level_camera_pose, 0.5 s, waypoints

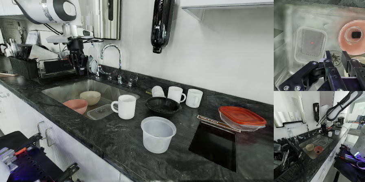R -282 185 687, 9 100 -1, -87 8 48, 23. Camera 490, 3 36 93, 100 -8 0
R429546422509600499413508548023

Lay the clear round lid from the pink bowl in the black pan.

R416594438516598489419519555022
